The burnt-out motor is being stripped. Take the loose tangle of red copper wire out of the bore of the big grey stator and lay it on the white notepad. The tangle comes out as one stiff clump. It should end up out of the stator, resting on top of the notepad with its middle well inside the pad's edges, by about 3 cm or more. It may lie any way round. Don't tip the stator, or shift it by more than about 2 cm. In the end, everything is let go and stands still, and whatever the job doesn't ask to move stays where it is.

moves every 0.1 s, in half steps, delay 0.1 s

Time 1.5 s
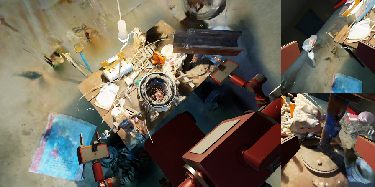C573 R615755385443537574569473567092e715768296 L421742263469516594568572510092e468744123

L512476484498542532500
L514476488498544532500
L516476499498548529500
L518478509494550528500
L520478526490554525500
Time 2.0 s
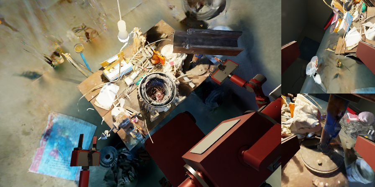C573 R615755385443537574569473567092e715768296 L425733262506512599544589487092e446708119

L524482541488556526500
L520488556479552527495
L523492571472550526495
L530492582472546526493
L534490590471542528494
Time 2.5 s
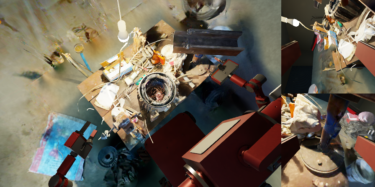C573 R615755385443537574569473567092e715768296 L431728278546536581509589456085e425674149

L548490595469540527493
L558490595472538526494
L568488596475536529492
L577486593475534529493
L585488583477532530492
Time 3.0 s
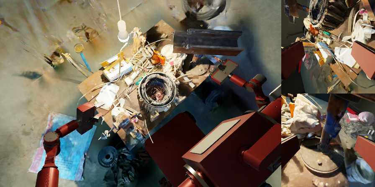C573 R615755385443537574569473567092e715768296 L448725302556566549470572438074e428644195

L595490579478532531494
L600494567479530530493
L611498559479530530494
L614502548484528531492
L619506542483528532493
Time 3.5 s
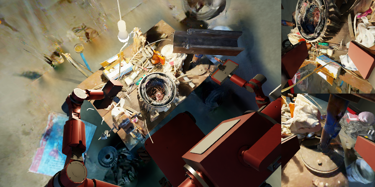C573 R615755385443537574569473567092e715768296 L476722319544587521436547440061e453628231

L621508536484528533494
L624512533487528533500
L623514527491526534500
L623516525493526535500
L608516521495522532500
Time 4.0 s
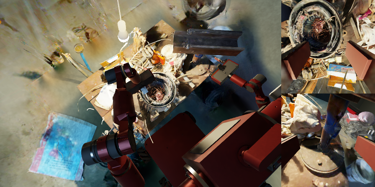C573 R615755385443537574569473567092e715768296 L508724327518598502413517454057e488622251

L596518519498520529500
L576516513498516522500
L557514511499512517500
L529508508500506510500
L508504503
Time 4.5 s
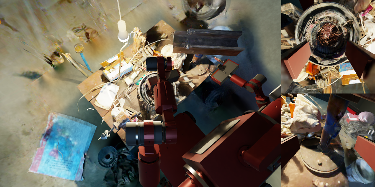C573 R615755385443537574569473567092e715768296 L528728329500600499406500466057e512624259

hold
L499502504
L499502504
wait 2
L501520506497504498500
L501540508495508496500
L501558508489512494500
L501568511486514492500
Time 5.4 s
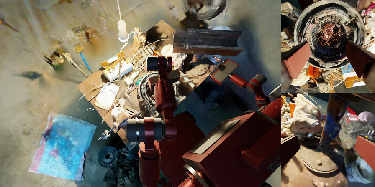C573 R615755385443537574569473567092e715768296 L527734332503600496404501471057e512631263

L502582507485516491500
L504586505483516492500
L504584501491508495500
L505578496
L502562497
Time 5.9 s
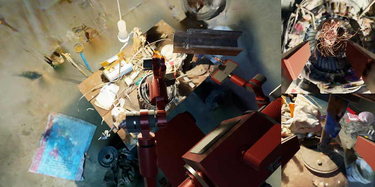C573 R615755385443537574569473567092e715768296 L527755333507599486402504480057e510650272

L501552496
L502542497
L501532498
L501518498
L501506498
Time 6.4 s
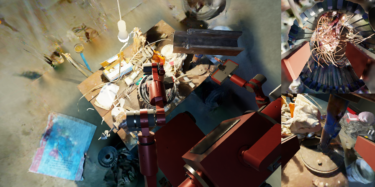C573 R615755385443537574569473567092e715768296 L528764333507599486402504480057e510655274

hold
hold
L501512496
L502522491
L502528491
L503530492497500500500
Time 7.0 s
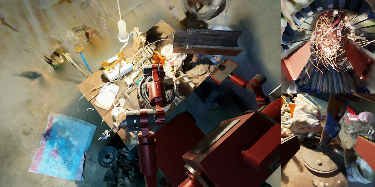C573 R615755385443537574569473567092e715768296 L528768332507599486402504480057e510656274

L502524494
L502522497
L501518498
L501514498
L500508500500498500460
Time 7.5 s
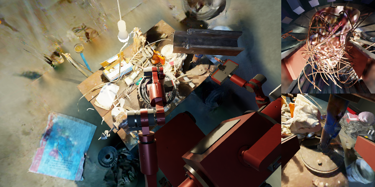C573 R615755385443537574569473567092e715768296 L529774330507599484402504480057e510660275

L500502500500498500460
L500500500500500500460
L500500500500500500460
L500500500500500500460
hold
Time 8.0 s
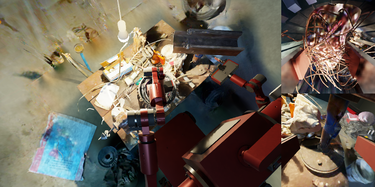C573 R615755385443537574569473567092e715768296 L528774330507599484402503480045e510660275

hold
hold
hold
L500498500
L500494500
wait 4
L500496500
L500494500
L500486500
L500482500
L498472506
L495466509
L494456511
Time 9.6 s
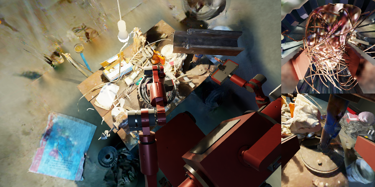C573 R615755385443537574569473567092e715768296 L528768331506599484402503480045e511657274

L497448510
L495438509
L494430511
L484422508504500501490
L473420502506500502490
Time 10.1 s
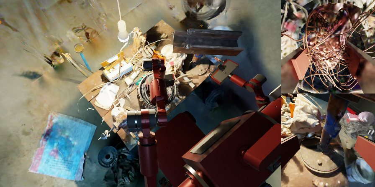C573 R615755385443537574569473567092e715768296 L526751333506599485402503480045e509650272

L440432512508500503490
L414448519508500503490
L392472515509500505490
L380492508512500504490
L379502499514498505490
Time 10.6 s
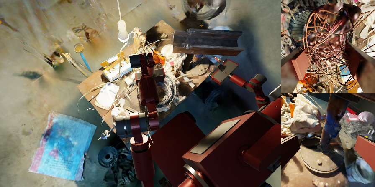C573 R615755385443537574569473567092e715768296 L503740336503600493402502481045e499640267

L380506495514498505490
L380520495514500505490
L384534496515500507490
L388546497515500507490
L396556497514500505490
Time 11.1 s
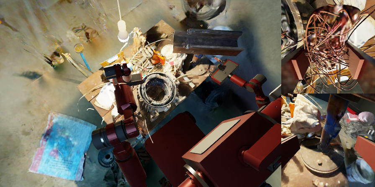C573 R615755385443537574569473567092e715768296 L472746336497600508402499481045e481638260

L402562492512500504490
L411562491509498505490
L419562487509498505490
L425560482509500505490
L436558481506500502490
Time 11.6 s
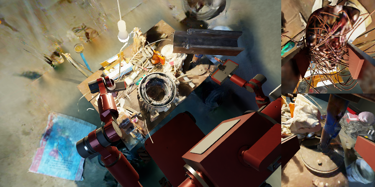C573 R615755385443537574569473567092e715768296 L448762334492598518402496480045e466646257

L439558483506500502490
L450556489
L458556492504500501490
L470556499
L478554506
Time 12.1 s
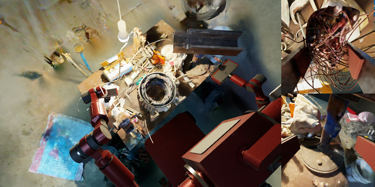C573 R615755385443537574569473567092e715768296 L436777331491597522402496480045e457656255

L485548506
L489544507
L492536507
L495530506
L498526503
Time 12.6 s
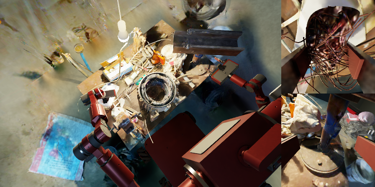C573 R615755385443537574569473567092e715768296 L432787334491597522402496480045e455667256

L499520502
L499508502
hold
hold
hold
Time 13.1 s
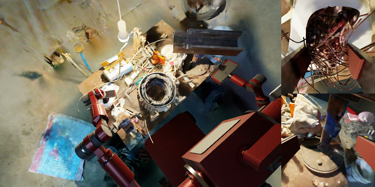C573 R615755385443537574569473567092e715768296 L432790334491597522402496480045e455670257

L500500500502500501518
L500500500502500501518
L500502500500500500511
hold
hold
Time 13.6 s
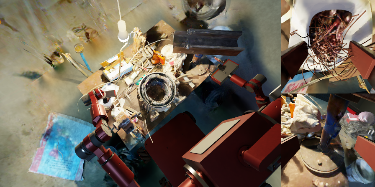C573 R615755385443537574569473567092e715768296 L432790334491597522402496480064e455670257

hold
L501484496
L502466491
L502448491
L506440489
L506426489
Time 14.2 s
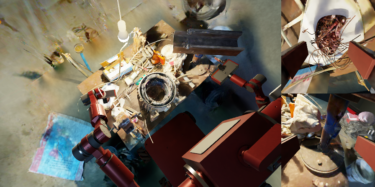C573 R615755385443537574569473567092e715768296 L433781332491597522402496480064e456660255

L508416486
L507420488
L505426491
L505442494
L504450495
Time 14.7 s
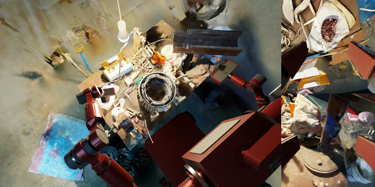C573 R615755385443537574569473567092e715768296 L435762329491597522402495480064e457645250

L501474498
L499494502
hold
hold
hold
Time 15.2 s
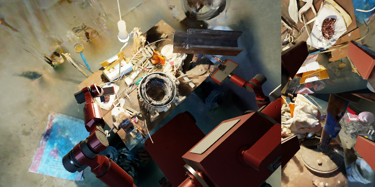C573 R615755385443537574569473567092e715768296 L435758328491597522402495480064e458641249

hold
hold
hold
hold
hold
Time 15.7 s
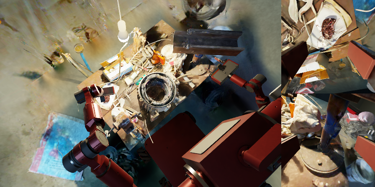C573 R615755385443537574569473567092e715768296 L435758328491597522402495480064e458641249

hold
hold
hold
hold
hold
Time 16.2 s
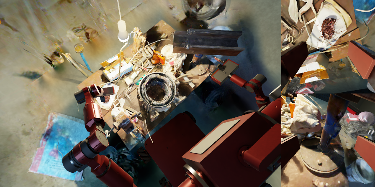C573 R615755385443537574569473567092e715768296 L435758328491597522402495480064e458641249

done
